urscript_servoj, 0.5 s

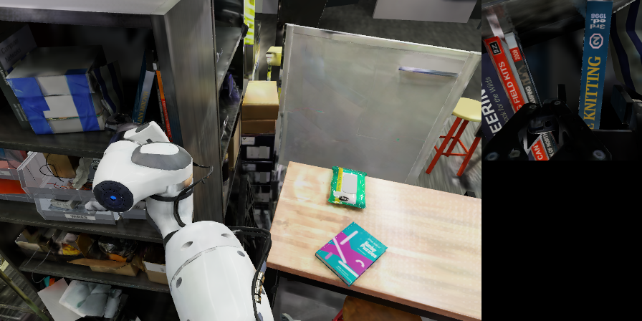R joints 8 -26 10 -122 -78 164 105, 579 218 597, 99 1 -17, 5 93 35, 52. Camera -140 39 1052, 75 -9 -66, -12 -99 0
servoj([0.1479, -0.4578, 0.1722, -2.1223, -1.3648, 2.8613, 1.8357])
rq_move(105)

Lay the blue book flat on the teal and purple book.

servoj([0.1352, -0.3665, 0.1851, -2.0315, -1.3880, 2.8647, 1.8538])
